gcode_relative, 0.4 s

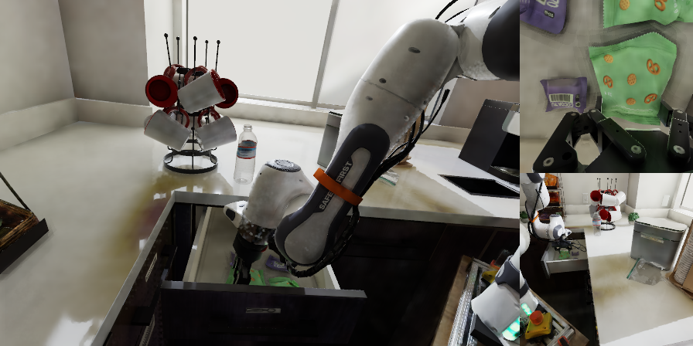R 500 350 -149, 16 14 -98, -72 70 -1, 74. Camera 172 682 369, 60 -69 -41, -71 -69 12

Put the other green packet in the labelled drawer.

G91 G1 X0.0 Y0.0 Z1.2 A0.0 B0.1 C-0.2 S88.5
